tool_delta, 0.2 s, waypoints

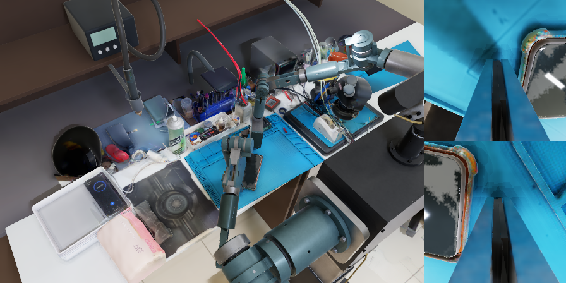R 169 1120 871, -3 99 -11, 9 11 99, 0. L 106 1120 674, 21 98 1, 25 -7 97, 0. Camera 1146, 0 78 63, 100 0 0

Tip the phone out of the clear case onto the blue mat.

R500499502501500500500 L500500502500500500500
